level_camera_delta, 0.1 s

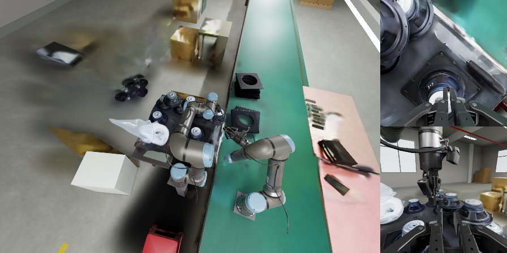R 306 1054 673, -67 0 74, 74 0 67, 23. L 164 1074 757, 1 100 0, 39 -1 -92, 7. Camera 1304, 1 84 55, 100 -1 0

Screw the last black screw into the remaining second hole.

R500500500500500500501 L435536516500515500493
